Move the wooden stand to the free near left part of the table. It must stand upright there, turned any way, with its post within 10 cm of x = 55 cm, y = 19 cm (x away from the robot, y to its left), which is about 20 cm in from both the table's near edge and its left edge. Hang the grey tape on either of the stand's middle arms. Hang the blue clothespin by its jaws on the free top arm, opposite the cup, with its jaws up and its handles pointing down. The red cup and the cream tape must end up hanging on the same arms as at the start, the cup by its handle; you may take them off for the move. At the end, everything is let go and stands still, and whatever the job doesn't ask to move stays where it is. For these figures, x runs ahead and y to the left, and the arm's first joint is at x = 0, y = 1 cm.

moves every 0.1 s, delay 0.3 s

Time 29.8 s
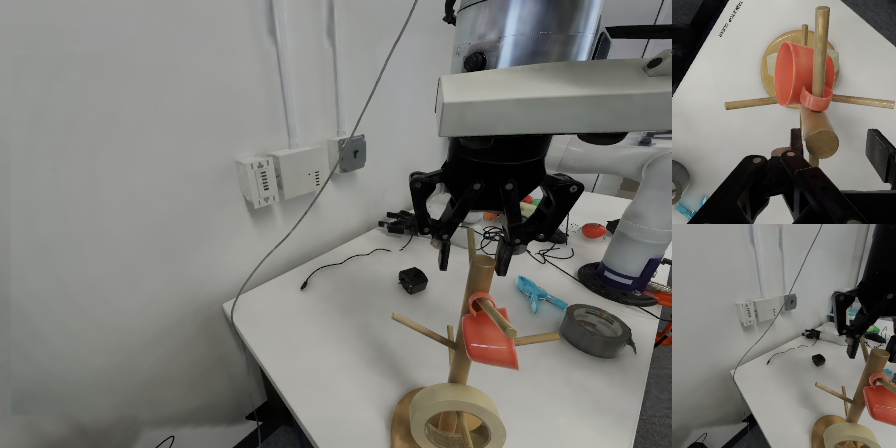C527 R533549307500600500403500525055e636458248

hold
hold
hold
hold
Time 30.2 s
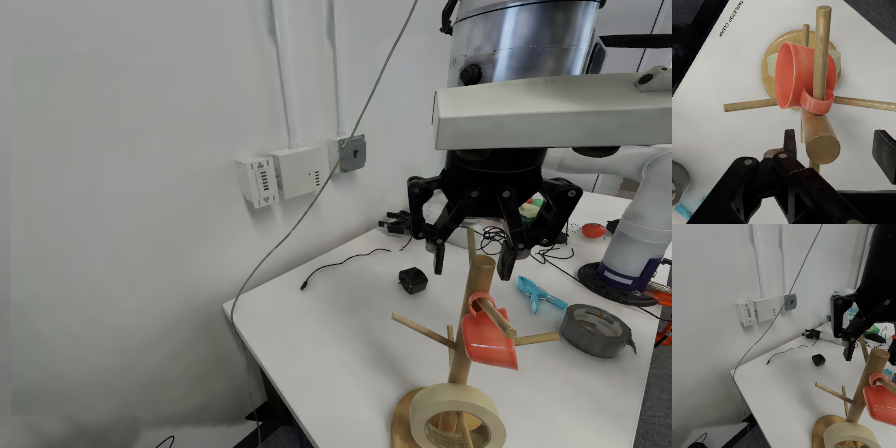C527 R533550307501600500403501525060e635458249

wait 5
R502482501
R504465502
R517464508498497500500
R532470515497495499500
R543480520495493499500
R548491523494492499500
R550498521493491499500
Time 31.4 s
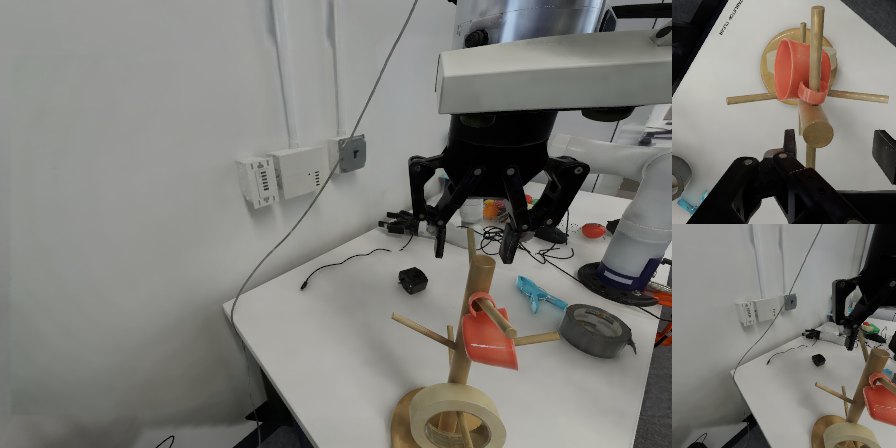C527 R535543309500600502403500524060e637458248

R551502518492490500500
R538502508493492500500
R538501508493492500495
R539501508493491500495
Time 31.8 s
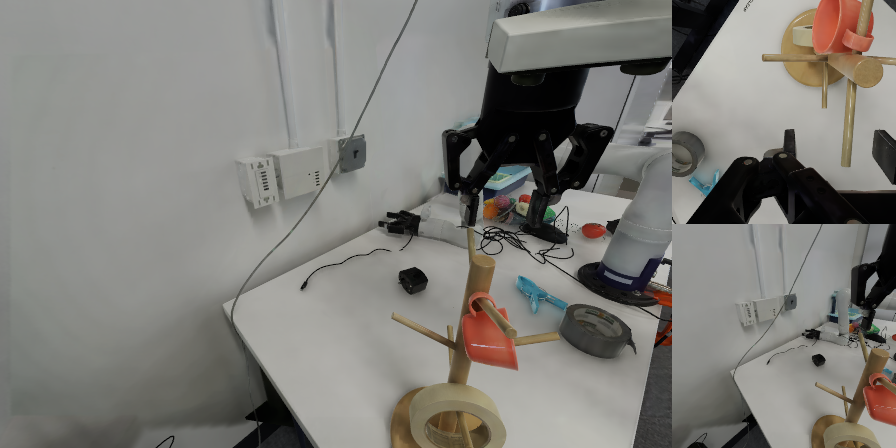C527 R547541318502600499402502519060e641456247

R544501511493490501500
R536501508494492501500
R537503509494492501500
R538505509493491501500
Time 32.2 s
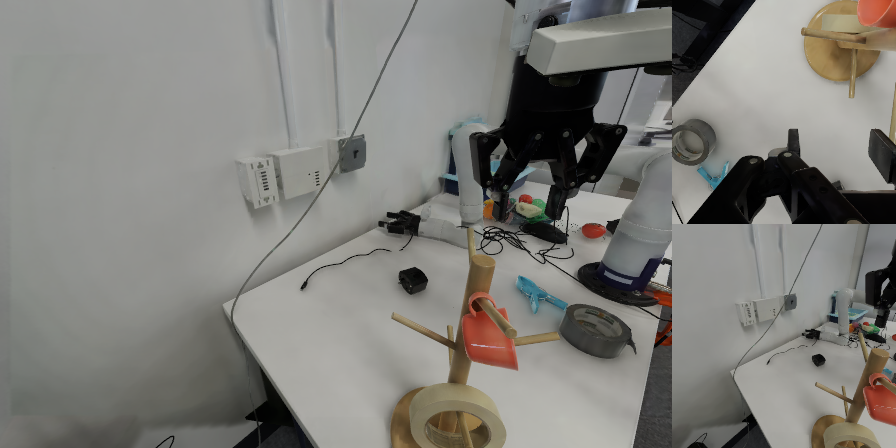C527 R558542323504600496401504512054e644456247

R543507511493490501500
R534505507493492502500
R535508507493492502500
R535511507493491502500
